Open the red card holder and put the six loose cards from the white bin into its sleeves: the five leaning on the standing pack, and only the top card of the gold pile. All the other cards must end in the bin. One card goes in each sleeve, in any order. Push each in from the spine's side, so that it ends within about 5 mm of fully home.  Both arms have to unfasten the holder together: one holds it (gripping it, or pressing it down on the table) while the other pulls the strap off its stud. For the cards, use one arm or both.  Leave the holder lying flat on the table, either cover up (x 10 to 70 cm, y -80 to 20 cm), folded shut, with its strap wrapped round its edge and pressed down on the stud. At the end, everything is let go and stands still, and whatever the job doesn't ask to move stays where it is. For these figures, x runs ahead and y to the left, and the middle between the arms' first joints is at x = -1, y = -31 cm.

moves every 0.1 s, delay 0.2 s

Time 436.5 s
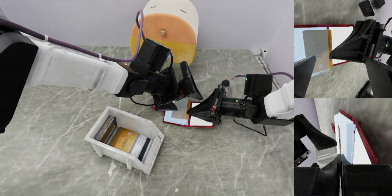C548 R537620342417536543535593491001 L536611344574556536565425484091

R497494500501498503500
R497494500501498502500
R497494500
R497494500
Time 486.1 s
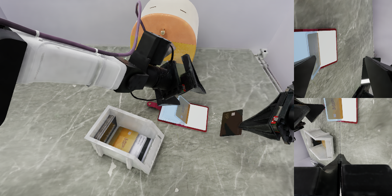C548 R567598316447563557561575474000 L539605344577553536562424480091

R490496492502491507500 L525513493499498505500
R486494493502493508500 L521512497499497504500
R487494496501495508500 L516515496499498504500
R488494497501496508500 L510515496499498504500
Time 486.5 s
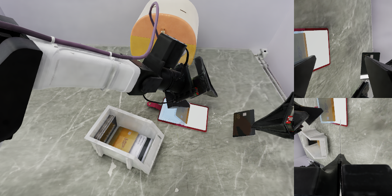C548 R571599315445563555563574478000 L547606342576554536564426479091

R489494497501496509500 L509514500499497503500
R490494498500497508500 L510514501500498502500
R492495499500498506500 L507506500
R495496500500499504500 L503499500
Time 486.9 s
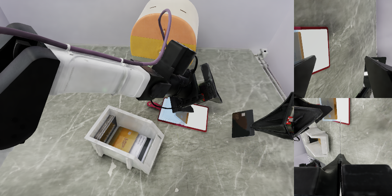C548 R570598315441561554561577480000 L549610341573557537566428480091

R497497500 L500491501499499499500
R498499500 L501490501
L500487502
L499484502
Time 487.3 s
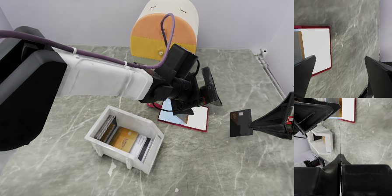C548 R568597315439558554558579481000 L549612340573558536567429480091

L498481503
L498478502500499497500
L500477502501499496500
L501476502501499496500
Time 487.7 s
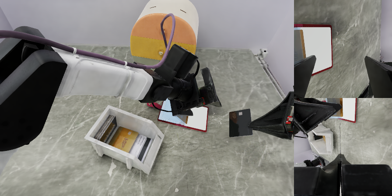C548 R568597315438558553558579481000 L549613340572560536568429481091

L501476502501499496500
L501476502501499496500
L501476502501499496500
L501476502501499496500
L500477502502499496500
L500481502502500497500
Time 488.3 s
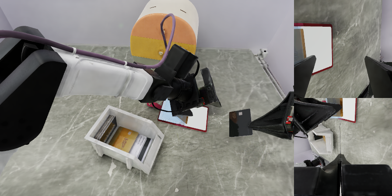C548 R568597315438558553558579481000 L549612340572560536568429482091

L500488502
L500498502
L500505501
L499506501
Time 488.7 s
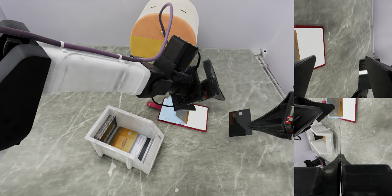C548 R568597315438558553558579481000 L549605340574556537565427480091

L499506501
L500506501
L500506501
L500506500
L500506500
L500507500
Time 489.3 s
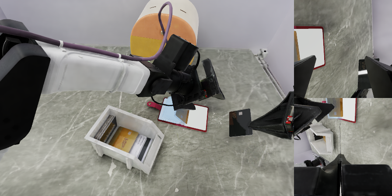C548 R568597315439558554558579481000 L549605340574556537565427480091

L500507500
L486505505498500500500
L472504510497500499500
L460503513496500499500
L462500510
L470490506501502497500
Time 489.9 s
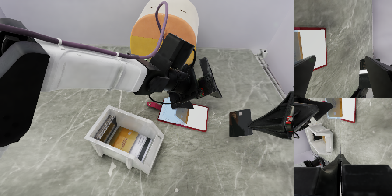C548 R568597315439558553558579481000 L543609343573558535566427484091

L479484501504503496500
L482488498504503497500
L483490499504503497500
L485490500504502497500
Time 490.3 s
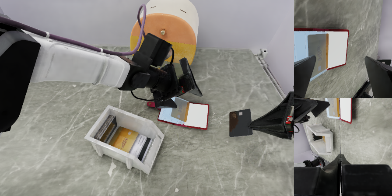C548 R568597315439558553558579481000 L534611347573559534566426487091

L487490500504502497500
L489490500504501498500
L493491498504501498500
L496493497504501498500
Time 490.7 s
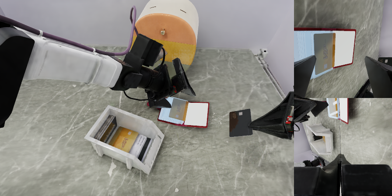C548 R568597315439558553558579481000 L530612348574558534565425486091

L498494497504501498500
L499495496503501498500
L499495496503501498500
L499495496503501499500
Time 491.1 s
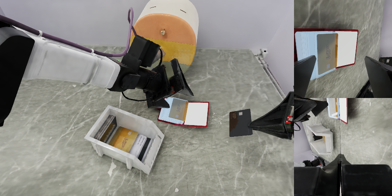C548 R568597315439558553558579481000 L530612348574558534565425486091

L499495496503501499500
L498495496
L498495496
L498495496
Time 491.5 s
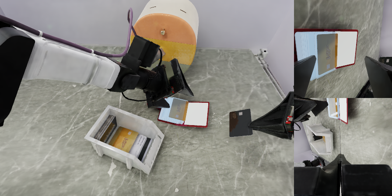C548 R568597315439558553558579481000 L530612348574557534565425485091

L499495496
L499495497
L500496498
L501496499
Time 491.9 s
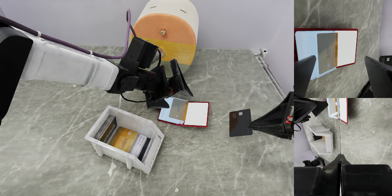C548 R568597315439558553558579481000 L529612347575557535564425484091

L501495500
L501496500
L501497500
hold
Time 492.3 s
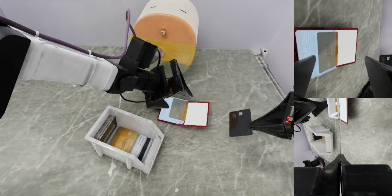C548 R568597315439558553558579481000 L529611347575556535564425483091

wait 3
L500499502
L500497502
L499494503501499499500
L500493503
L500493502
L500494502
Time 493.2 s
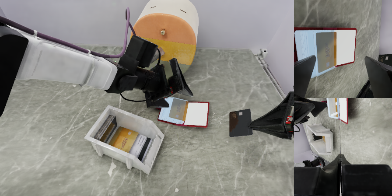C548 R568597315439558553558579481000 L529610347575556535564425483091

L500496502
L500498502
L500498502
L500498502
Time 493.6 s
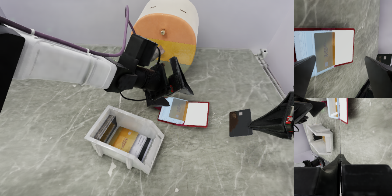C548 R568597315439558553558579481000 L529609347575555536563425482091

L500498502
L500498502
L500498502
L500498502
L500498502
L500498501
L500498501
L514499497501500504500
L527499493502500507500
L528499492502500508500
L531509486500501510500
L524527483497501512500
L518536487496500514500
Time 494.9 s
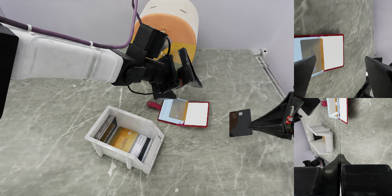C548 R568597315439558553558579480000 L537600347575553539564426478091

L510540491496500512500
L506543491495500511500
L504542492496500509500
L505539494496501507500
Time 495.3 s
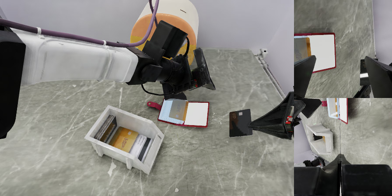C548 R568597315439558553558579480000 L542601345572557539568430478091

L505537494497501506500
L505535494497502505500
L505534494497502505500
L506533493497502504500
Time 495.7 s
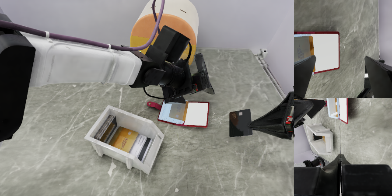C548 R568597315439558553558579480000 L542605345570560540570432479091

L506533493497502504500
L507532493498502504500
L508531494498502504500
L508531494498501504500
